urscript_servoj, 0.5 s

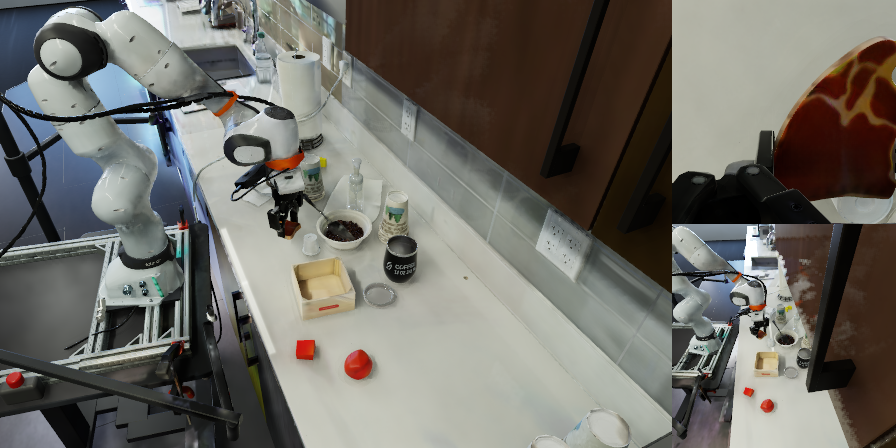R joints -10 -18 8 -160 5 142 33, 372 -18 87, 0 0 -100, 64 77 0, 65. Camera 260 -1049 925, 18 76 -63, 97 -23 0
servoj([-0.1747, -0.3187, 0.1374, -2.7865, 0.0794, 2.4760, 0.5733])
rq_move(68)

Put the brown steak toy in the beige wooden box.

servoj([-0.2650, -0.2607, 0.0303, -2.6786, 0.0307, 2.4176, 0.4400])
rq_move(185)
